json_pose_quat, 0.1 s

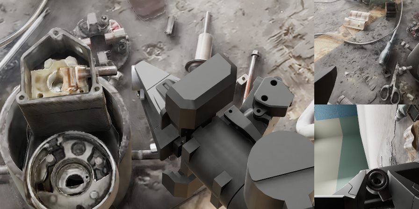R 488 -16 246, 67 73 -13, -17 -1 -98, 19. L 350 281 270, 75 -3 -66, -3 -100 1, 85. Camera 194 -62 1005, 34 4 -94, 12 -99 0
{"right": {"position": [0.488, -0.016, 0.246], "rotation": [0.629, -0.681, 0.315, -0.203], "gripper": 0.019}, "left": {"position": [0.350, 0.281, 0.270], "rotation": [0.010, 0.911, -0.013, 0.412], "gripper": 0.085}}

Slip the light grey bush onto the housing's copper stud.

{"right": {"position": [0.491, -0.013, 0.247], "rotation": [0.629, -0.681, 0.316, -0.202], "gripper": 0.000}, "left": {"gripper": 0.086}}
